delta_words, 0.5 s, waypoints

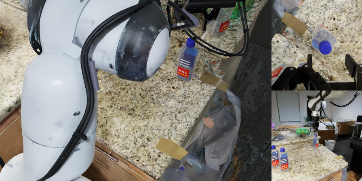R 185 641 754, 2 100 0, -100 2 -6, 62. Camera 874, 0 79 61, 100 0 0

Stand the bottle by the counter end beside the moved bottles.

R left 1 down 61 near 2 ccw 1 tipleft 1 close 1
